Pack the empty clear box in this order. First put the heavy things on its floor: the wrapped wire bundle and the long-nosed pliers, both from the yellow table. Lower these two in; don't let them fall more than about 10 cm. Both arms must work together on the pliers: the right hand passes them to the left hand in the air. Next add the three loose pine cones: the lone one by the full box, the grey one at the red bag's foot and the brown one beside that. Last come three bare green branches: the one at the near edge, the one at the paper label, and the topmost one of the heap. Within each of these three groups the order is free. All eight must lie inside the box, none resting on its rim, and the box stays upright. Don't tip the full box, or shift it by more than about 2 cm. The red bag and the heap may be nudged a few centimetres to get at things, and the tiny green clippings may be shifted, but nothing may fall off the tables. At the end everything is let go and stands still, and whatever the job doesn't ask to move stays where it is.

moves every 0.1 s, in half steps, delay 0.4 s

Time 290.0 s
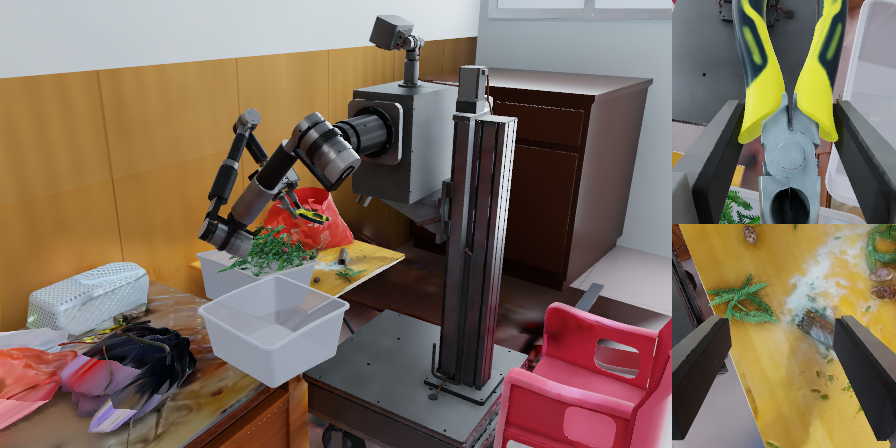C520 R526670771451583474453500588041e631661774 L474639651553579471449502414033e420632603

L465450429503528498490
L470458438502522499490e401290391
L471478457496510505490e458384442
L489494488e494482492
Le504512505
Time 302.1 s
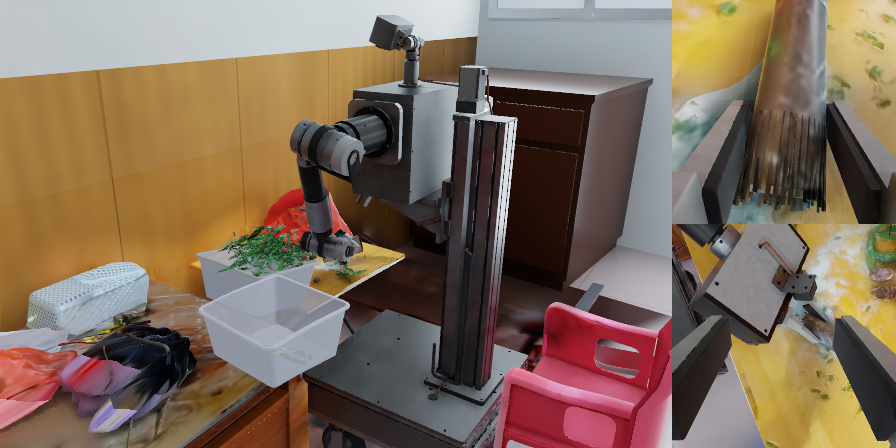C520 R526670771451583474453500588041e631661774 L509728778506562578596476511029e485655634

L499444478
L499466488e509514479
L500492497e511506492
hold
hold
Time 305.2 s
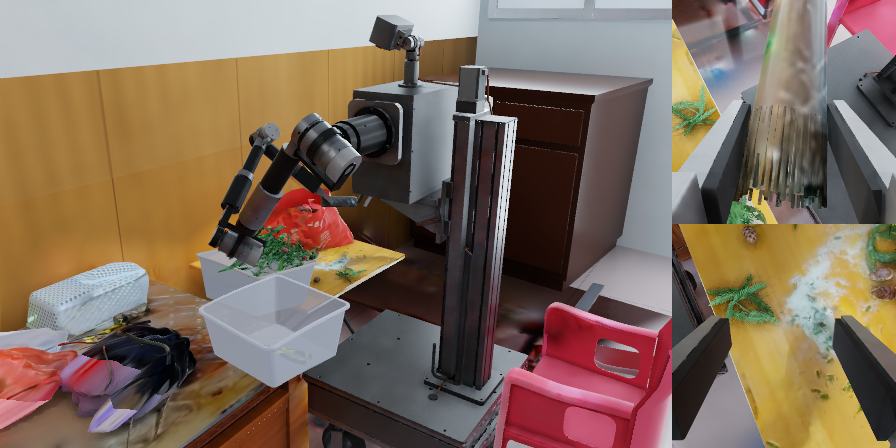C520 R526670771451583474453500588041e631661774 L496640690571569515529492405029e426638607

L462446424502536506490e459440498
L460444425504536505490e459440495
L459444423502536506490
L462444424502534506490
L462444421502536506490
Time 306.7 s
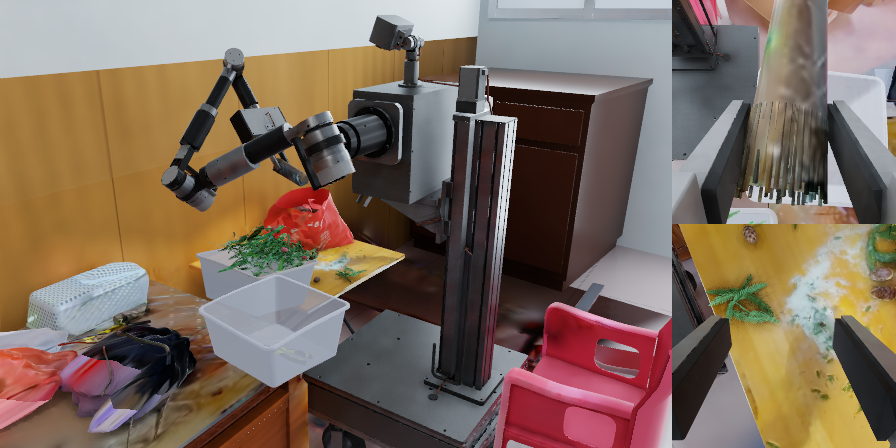C520 R526670771451583474453500588041e631661774 L466596627544578455435492424030e403599604

hold
L501504502e500502497
L500514507502498499490e501510492
L498532514500494497490e503522483
L496550518500492497490e504534475
L495566521500492497490e505542469
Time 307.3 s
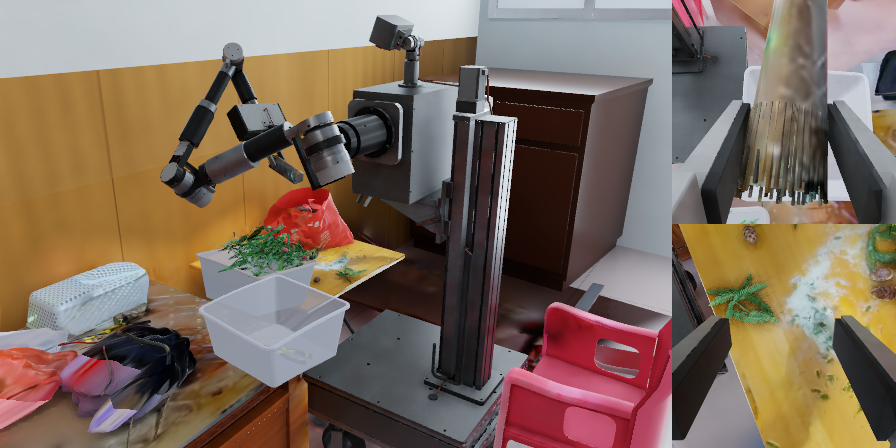C520 R526670771451583474453500588041e631661774 L466596626543578455435492425030e403599603

L494582522499492496490e507548463
L490598520499492496490e511554455
L488612514499492498490e515558449
L486624505500494500490e520560446
L485636496500498503490e524560441
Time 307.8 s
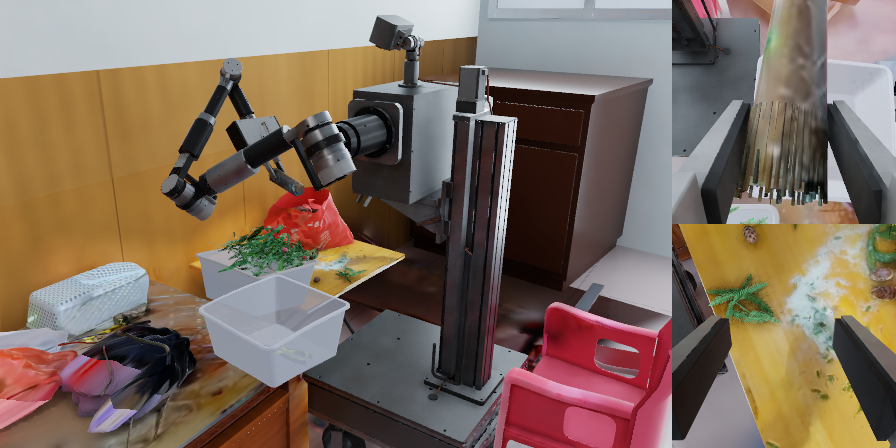C520 R526670771451583474453500588041e631661774 L464613632548578459440496420030e405608596

L485644483498500504490e527558438
L488648469498504507490e531556433
L487648455498508507490e532552432
L490646443498512507490e535548430
L494640430496516508490e537542431
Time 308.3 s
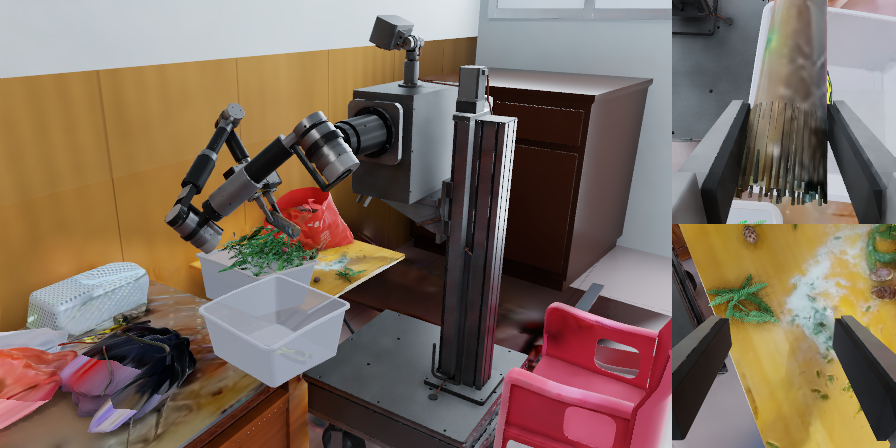C520 R526670771451583474453500588041e631661774 L459648633547580462442495419030e411623581

L496630419494520509490e537536431
L498620415495522506490e536532434
L501608413495524506490e536526437
L504594413494524505490e534520441
L506578416494526502490e531514448
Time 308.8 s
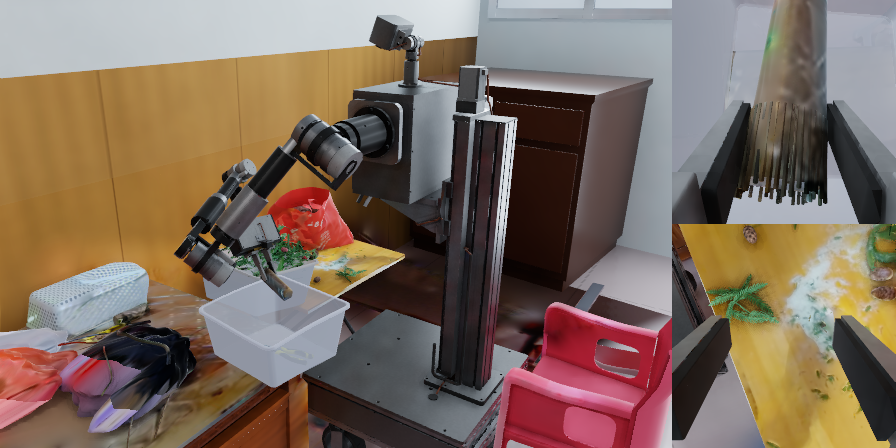C520 R526670771451583474453500588041e631661774 L456682619535582455433489427029e418633566

L506564424497524502490e527510453
L507552435497522502490e524508458
L507540448496518501490e519506469
L506526461497514500490e514502478
L504514475499508498490e507500485
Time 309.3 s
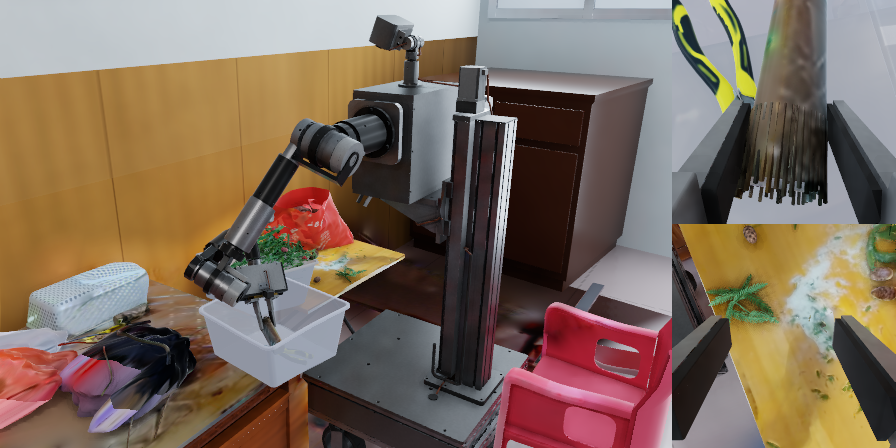C520 R526670771451583474453500588041e631661774 L456706598520582447419484444029e426639552

L503506490e502500493
hold
hold
hold
hold
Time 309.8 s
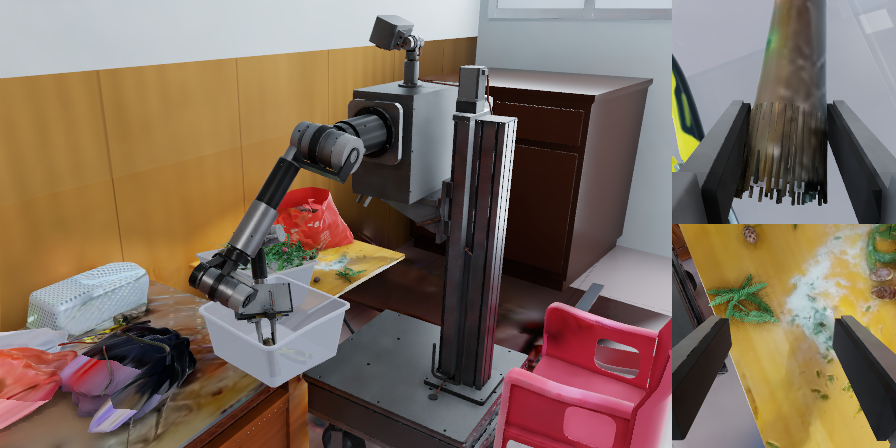C520 R526670771451583474453500588041e631661774 L457713590514581443413483453029e430640546

L500500500500500500522
L498500501500500500522
L500500500500500500513
L500500500
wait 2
L495472516500496500500
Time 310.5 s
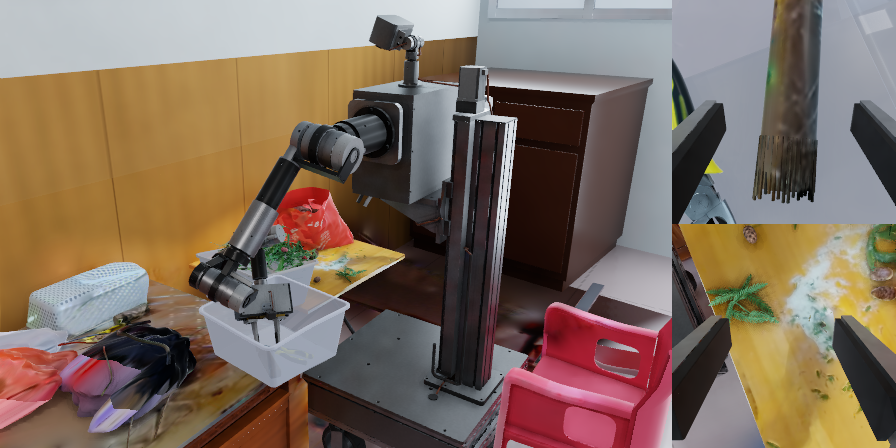C520 R526670771451583474453500588041e631661774 L457713590514581443413483453051e430639546

L489446533500492497500
L485424551504490495500e435448543
L484410559502488493500e404412558
L468402558500488497500e433432551
L476404562502486496500
L485406568505484496485
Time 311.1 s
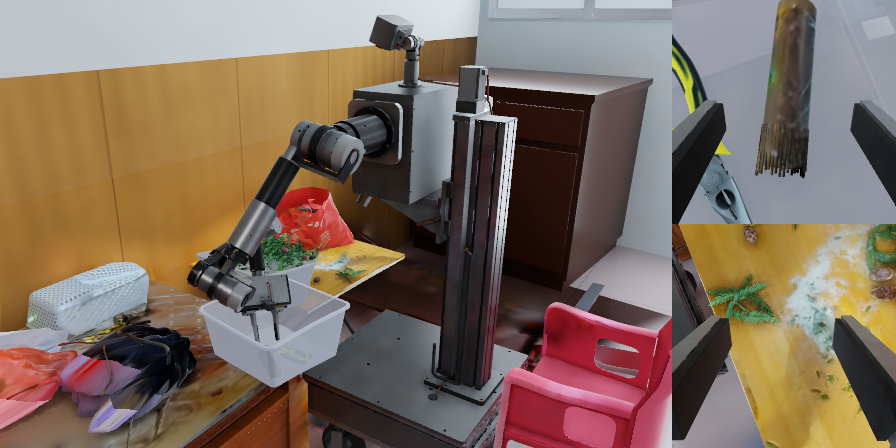C520 R526670771451583474453500588041e631661774 L457703596521581445415486448051e425636550

L494410574504482499485
L512420581504478505495e499516563
L527428584503472508500e502516570
L542436585504470509500
L545438589504468512500
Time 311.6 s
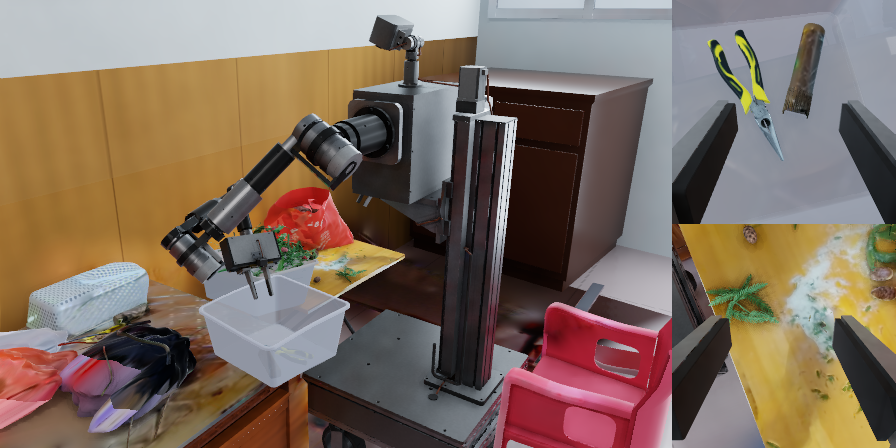C520 R526670771451583474453500588041e631661774 L453677611531580448423489437038e411623564

L541438584502468513500e489478580
L545440586504468512500
L546440587502468513500
L546438587502468513500e523514597
L546438587505468514500e533522600
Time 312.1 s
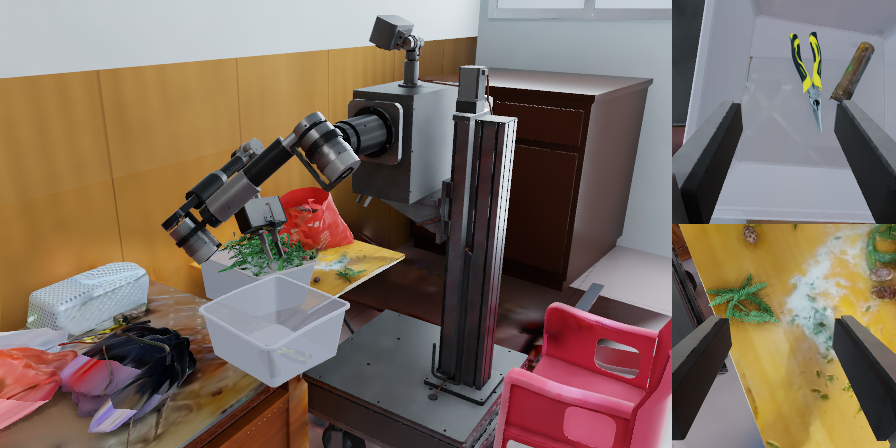C520 R526670771451583474453500588041e631661774 L464659636536585461450483415037e409619586

L552440588505466511500
L550438585502466513500
L547438585502466513500e533482602
L548438586504468512500e544486604
L551438587504468512500
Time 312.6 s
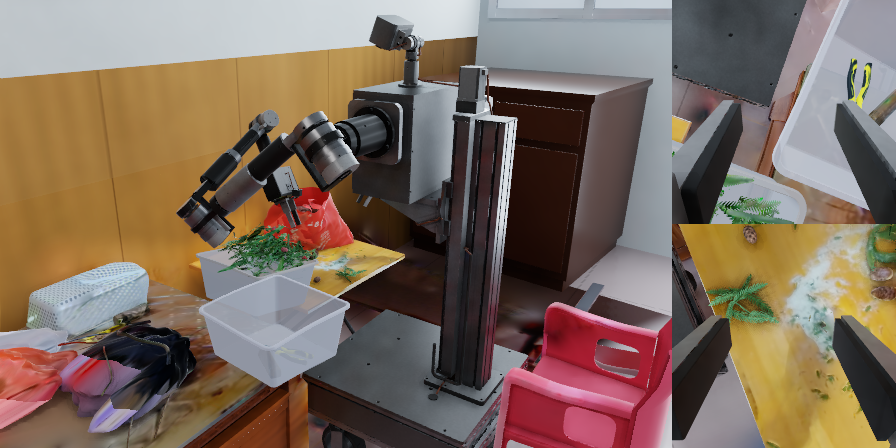C520 R526670771451583474453500588041e631661774 L476644656536590474479481404037e412618607

L548438586502468513500
L548438586502468513500e555464599
L548440584502468513500e566468598
L554438584504468512500
L544444574503474510500
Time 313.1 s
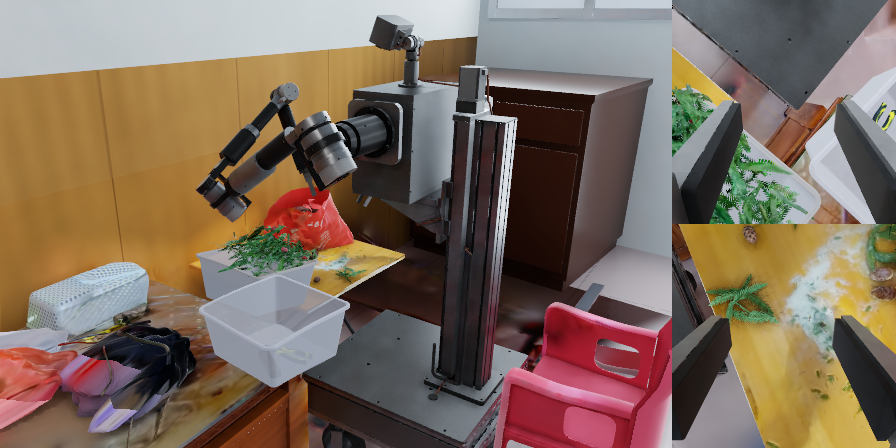C520 R526670771451583474453500588041e631661774 L488628679532594487514482403037e421609632

L537452565501478509500e552456561
L520474535502488506500e536484536
L509492509
hold
hold
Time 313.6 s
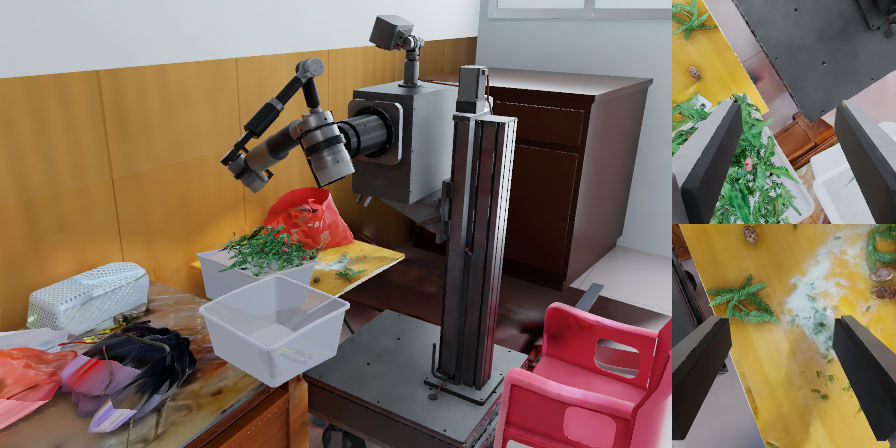C520 R526670771451583474453500588041e631661774 L500613700523597496543486411037e433598652

hold
L500506507499498498500e503506500
L501524532499490496500e507520500
L500552562500482493500e516540498
L497582584500474490500e525560497
L491612596499468491500e532574494
L483644599496466495500e543582491
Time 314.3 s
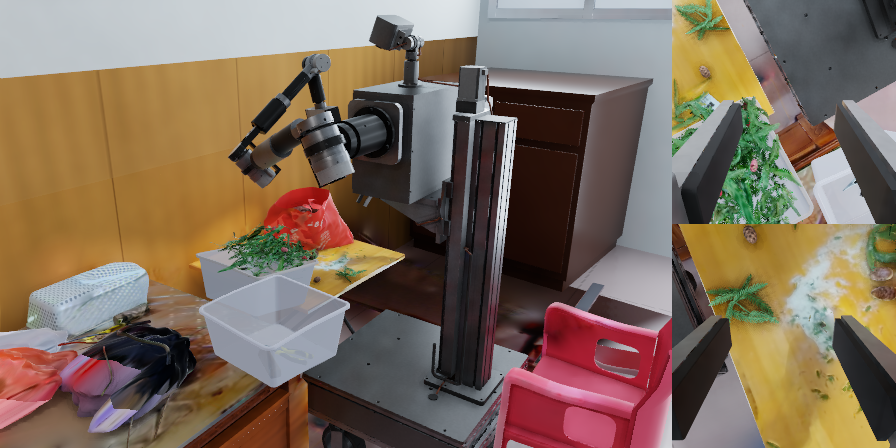C520 R526670771451583474453500588041e631661774 L500614704524597497546486412037e437599655

L475672595496468501500e551588488
L469694580495470506500e558588485
L468710555494472512500e562588480
L468716528493478517500e567584476
L472710503493486520500e568576475
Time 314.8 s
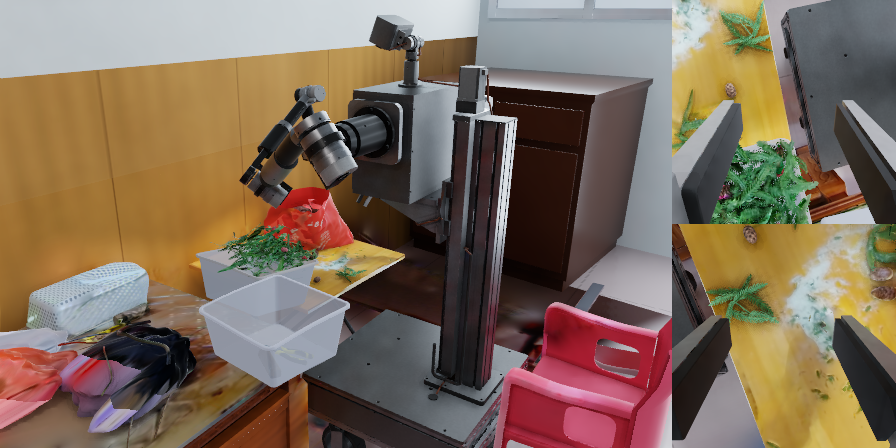C520 R526670771451583474453500588041e631661774 L495647730528596505568484429037e446617653

L481694484491494521500e566566475
L489670471490500520500e561554478
L496636468492502516500e550542481
L499598471494504512500e537530483
L500558480496502508500e522518489
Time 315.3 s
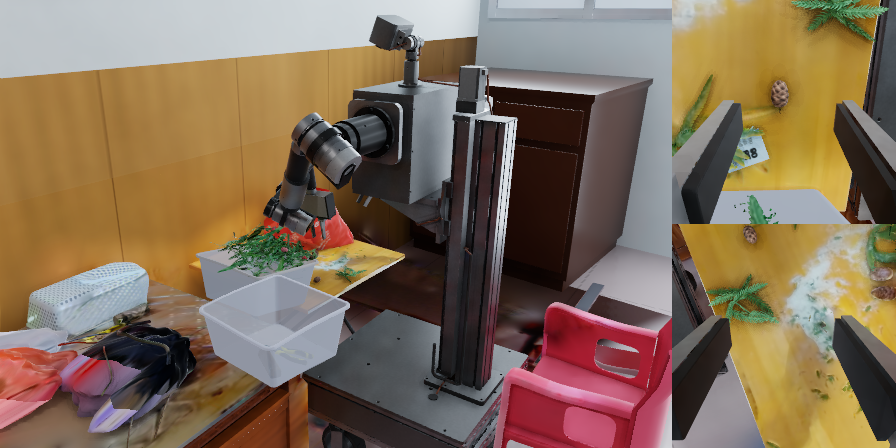C520 R526670771451583474453500588041e631661774 L486705737508600503582495443037e463637647

L502522493e509508496
hold
hold
hold
hold
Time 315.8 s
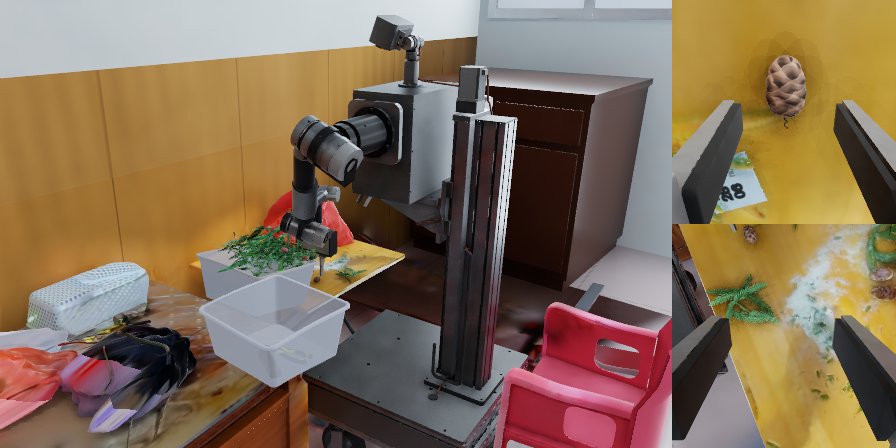C520 R526670771451583474453500588041e631661774 L485723732500600499581500441037e471644645

L501510502
L501522504502502499500
L500524503e506502501
L500524500
L503524500
L500524500
L500514500500500500463
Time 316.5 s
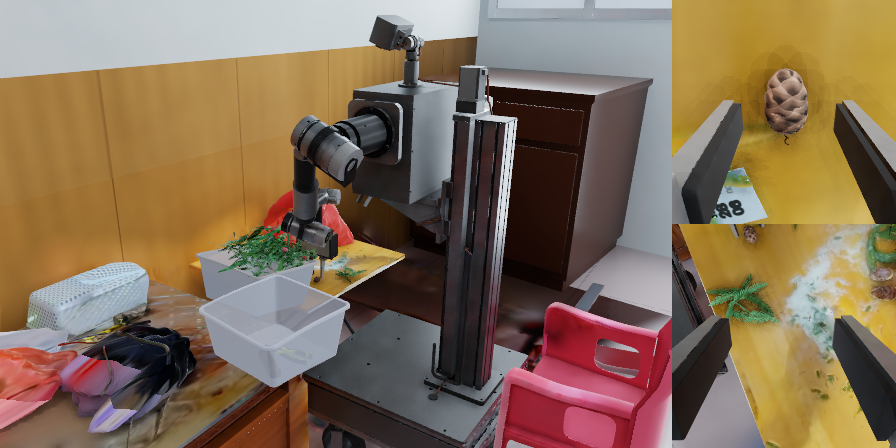C520 R526670771451583474453500588041e631661774 L485727733500600500581500441037e472644645

L497502500500500500463
L499500498500500500482
L500500500500500500482
L500500500500500500482
L500476500
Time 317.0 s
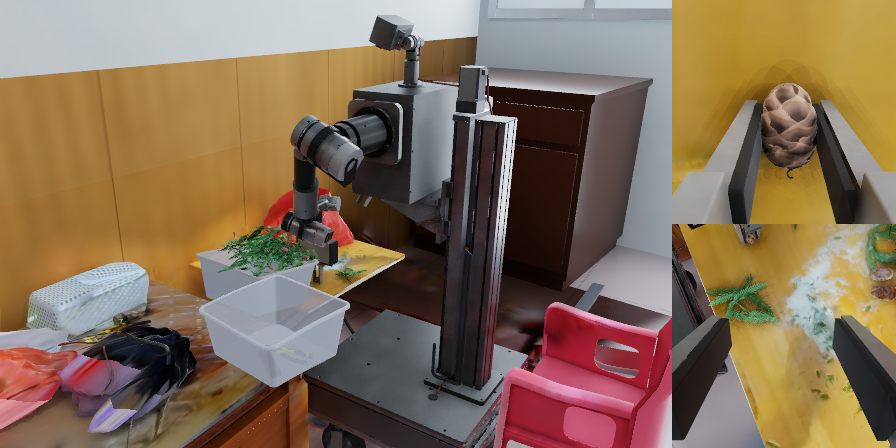C520 R526670771451583474453500588041e631661774 L485731733500600500580500441019e472643645

L500452500
L500442503e509508496
L498440501e515508497
L506466501
L501492502
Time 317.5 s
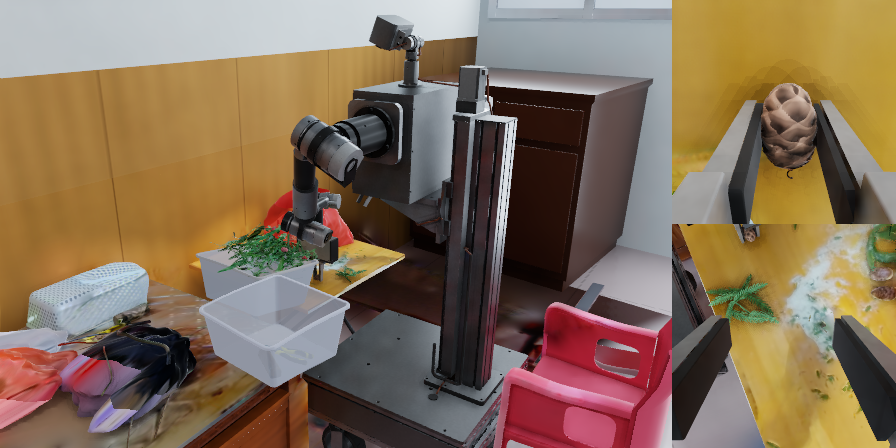C520 R526670771451583474453500588041e631661774 L486726733500600500580500440019e471644645

hold
hold
L518478487502508496490
L537456473504518492490
L553440461506524488490
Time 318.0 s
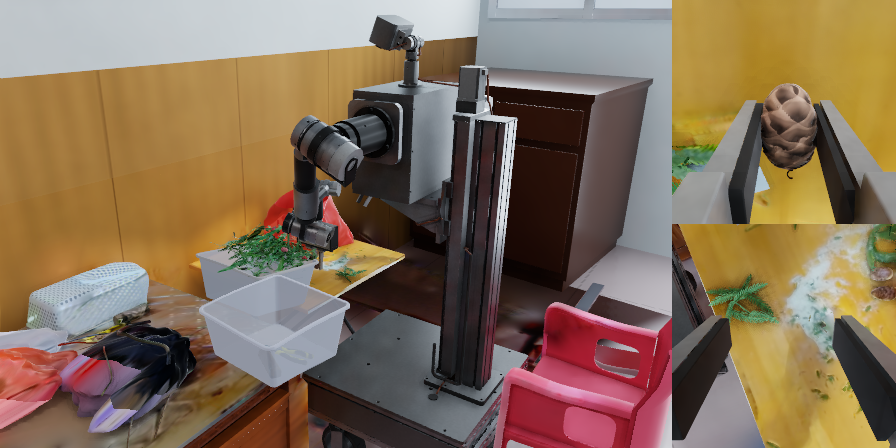C520 R526670771451583474453500588041e631661774 L486717733501600501580500440019e472646642

L563428454507528485490e519536461
L561424448505532484490e524534465
L562422445507530483490
L539420437507530483490
L520422429507534483490
L493426426508532484490
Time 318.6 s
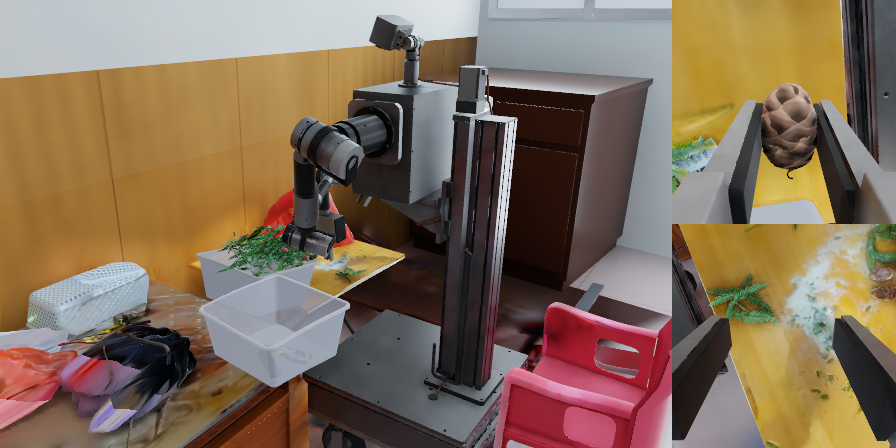C520 R526670771451583474453500588041e631661774 L500702723512599504564495423019e472651636

L475428422507530485490
L457434420507528485490
L448438422507528485490
L445440421507528485490
L446440423507528485490
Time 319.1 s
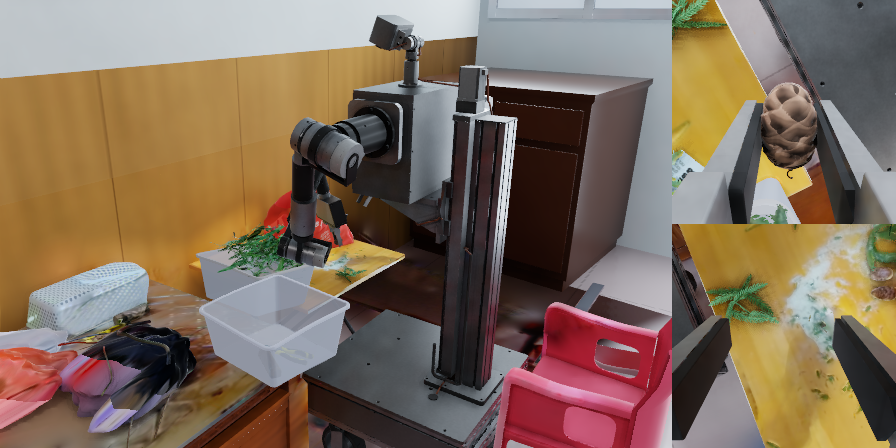C520 R526670771451583474453500588041e631661774 L503681703529596503536492407019e467656627

L446440423507528485490
L446440423507526485490
L445440421507526485490
L445440421507528485490e374446439
L446440423508528487490e234326362
